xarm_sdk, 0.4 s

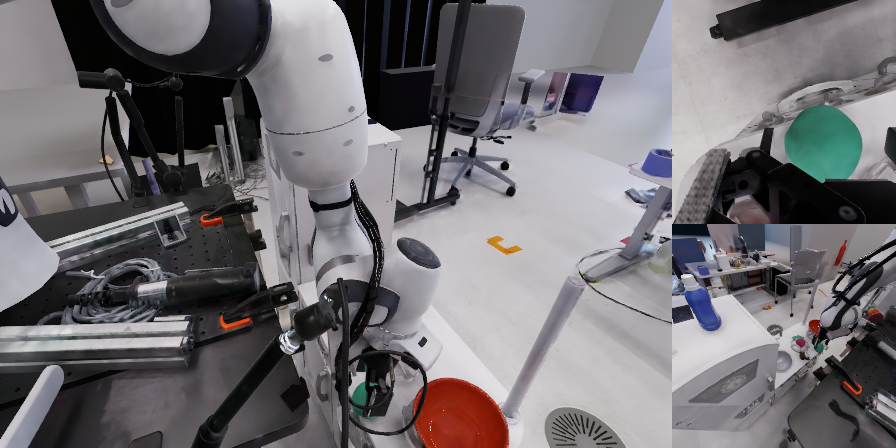R 486 -132 50, -19 4 -98, 24 97 -1, 87. Camera 301 -487 701, 29 78 -55, 94 -34 0
arm.set_servo_cartesian([486.0, -131.9, 49.9, -179.5, -11.4, 165.7])
arm.set_gripper_position(840)

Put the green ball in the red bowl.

arm.set_servo_cartesian([494.9, -136.7, 27.5, -179.2, -10.2, 165.8])
arm.set_gripper_position(836)
